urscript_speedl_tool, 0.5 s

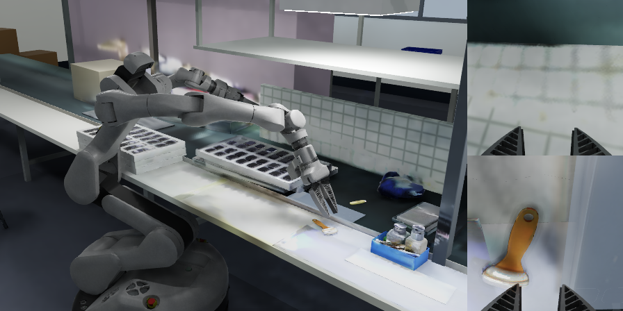R 330 756 1512, 41 83 -38, 72 -4 69, 34. L 103 582 2267, 83 46 32, -45 20 87, 43. Camera 810, 0 34 94, 100 0 0

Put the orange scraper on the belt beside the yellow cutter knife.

speedl(in_tool([0.029, -0.030, -0.011, 0.12, 0.09, 0.07]), a=5) # right
rq_move(181) # right
speedl(in_tool([0.000, 0.000, 0.000, 0.00, 0.00, 0.00]), a=5) # left
rq_move(163) # left
